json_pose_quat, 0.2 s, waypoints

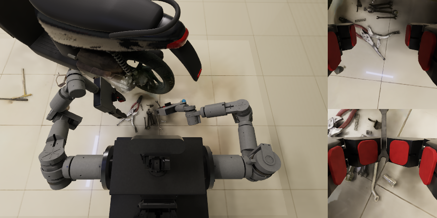R 469 1 111, 31 40 -87, 40 -88 -26, 1. L 395 252 330, 3 -27 -96, -100 -9 0, 106. Camera -28 -15 1425, 36 -1 -93, 0 -100 1
{"right": {"position": [0.469, 0.001, 0.111], "rotation": [0.172, -0.949, -0.177, -0.194], "gripper": 0.001}, "left": {"position": [0.395, 0.252, 0.330], "rotation": [0.093, 0.731, -0.668, 0.103], "gripper": 0.106}}

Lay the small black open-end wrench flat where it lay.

{"right": {"position": [0.471, -0.007, 0.099], "rotation": [0.131, -0.954, -0.198, -0.185], "gripper": 0.000}, "left": {"position": [0.395, 0.251, 0.330], "rotation": [0.096, 0.728, -0.671, 0.104]}}
